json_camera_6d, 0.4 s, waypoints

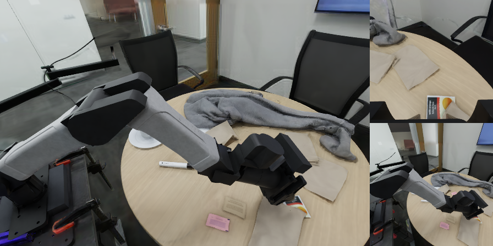R 274 188 490, 91 28 31, 8 62 -78, 40. Camera 535, -8 -78 -62
{"arm": {"position": [0.274, 0.188, 0.490], "rotation": [0.407, -0.738, -0.538, 0.080, 0.616, -0.784], "gripper": 0.040}}

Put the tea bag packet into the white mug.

{"arm": {"position": [0.288, 0.198, 0.497], "rotation": [0.428, -0.728, -0.536, 0.071, 0.618, -0.783], "gripper": 0.018}}
